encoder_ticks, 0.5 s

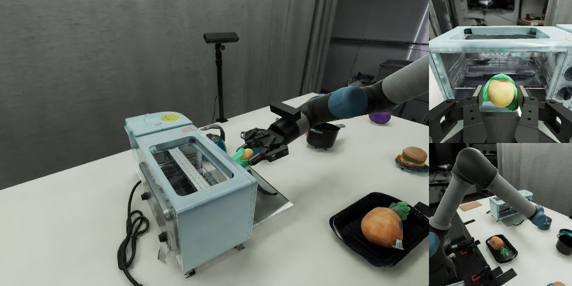R joints -196 -52 95 -101 -20 -124, 665 186 157, 9 95 -29, 100 -9 0, 46. Camera 280 555 508, 71 -48 -51, -57 -82 -2
-186,1455,3132,897,1817,641,46

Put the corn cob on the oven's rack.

-155,1466,3145,800,1832,720,6
